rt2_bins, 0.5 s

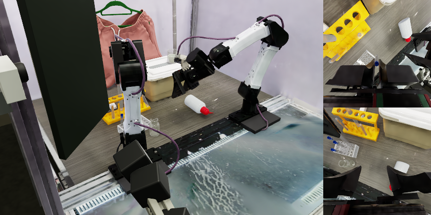R 179 -25 139, 72 37 -59, 37 -92 -12, 85. L 249 127 152, 18 -56 -81, -56 -73 38, 12. Camera -684 659 723, 71 -48 -52, -57 -82 0

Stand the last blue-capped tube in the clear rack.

0 128 95 113 120 137 100 6 129 135 119 153 103 139 255
